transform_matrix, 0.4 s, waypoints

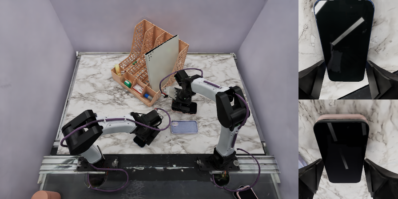R 323 -160 35, 6 15 -99, 98 -18 3, 71. L 142 74 16, 21 -19 -96, -65 -76 0, 71. Camera -168 52 958, 50 -1 -87, 0 -100 1
right matrix: 0.175 0.983 0.056 0.323 0.971 -0.181 0.154 -0.160 0.162 0.027 -0.987 0.035; gripper: 0.071
left matrix: 0.726 -0.654 0.214 0.142 -0.626 -0.756 -0.188 0.074 0.285 0.003 -0.959 0.016; gripper: 0.071

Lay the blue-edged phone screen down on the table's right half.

right matrix: 0.177 0.983 0.041 0.322 0.973 -0.181 0.145 -0.161 0.150 0.015 -0.989 0.030; gripper: 0.057
left gripper: 0.057
